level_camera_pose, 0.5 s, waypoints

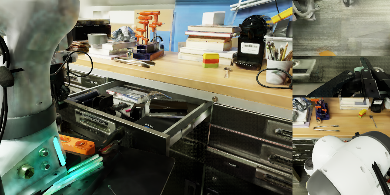R -326 334 794, 2 100 2, -80 0 59, 0. Camera 584, 0 35 94, 100 0 0
R419584449502600502420500559000

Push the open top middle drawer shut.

R429584463508599509420501560000
